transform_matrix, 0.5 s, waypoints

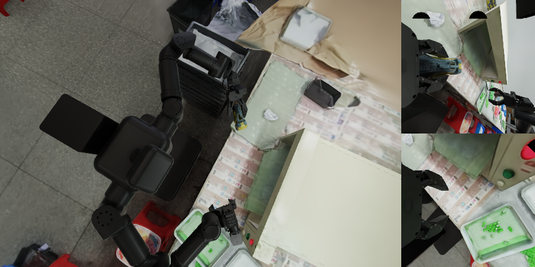R 413 -26 151, -10 10 -99, -69 -73 -1, 85. L 272 453 143, 60 -54 -58, -67 -74 0, 59. Camera 228 74 1249, -9 16 -98, 87 50 0
right matrix: 0.721 -0.686 -0.098 0.413 -0.678 -0.728 0.101 -0.026 -0.141 -0.006 -0.990 0.151; gripper: 0.085
left matrix: 0.435 -0.667 0.605 0.272 -0.386 -0.745 -0.545 0.453 0.814 0.004 -0.581 0.143; gripper: 0.059

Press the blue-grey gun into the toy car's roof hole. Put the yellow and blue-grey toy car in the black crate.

right matrix: 0.721 -0.686 -0.097 0.413 -0.678 -0.728 0.101 -0.026 -0.140 -0.007 -0.990 0.151; gripper: 0.086
left matrix: 0.581 -0.100 0.808 0.197 -0.054 -0.995 -0.084 0.587 0.812 0.005 -0.584 0.157; gripper: 0.035
